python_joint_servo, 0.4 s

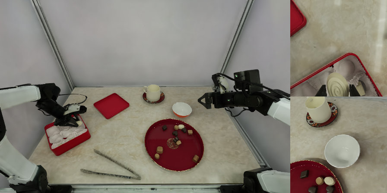R joints 11 63 54 -30 -14 2, 323 -293 237, 69 38 -62, 34 -92 -17, 90. L joints 6 92 63 -57 27 87, 296 355 107, 12 -45 -89, -99 -15 -5, 28. Camera -166 0 666, 77 0 -64, 0 -100 -1
right.servo_j([0.193, 1.103, 0.945, -0.524, -0.237, 0.037])
right.gripper.move(0.090)
left.servo_j([0.102, 1.597, 1.099, -0.993, 0.480, 1.523])
left.gripper.move(0.028)

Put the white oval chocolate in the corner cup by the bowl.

left.servo_j([0.109, 1.601, 1.063, -1.017, 0.526, 1.542])
left.gripper.move(0.024)
